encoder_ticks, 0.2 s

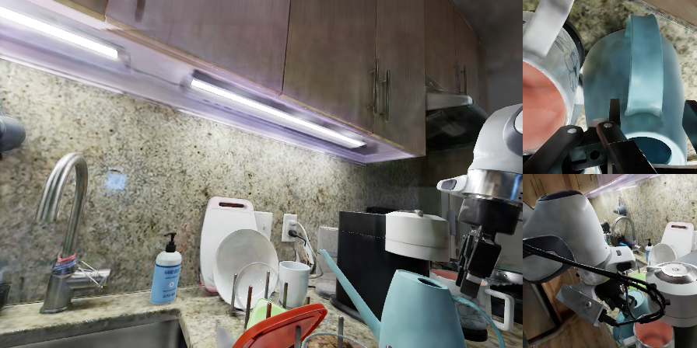R joints 14 0 -28 -150 17 163 -36, 473 -115 175, 23 4 -97, -10 99 1, 49. Camera 491 465 287, 67 -73 14, -74 -66 10
2208,2048,1735,337,2242,3907,1634,49

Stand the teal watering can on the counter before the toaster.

2212,2116,1753,361,2342,3938,1559,49
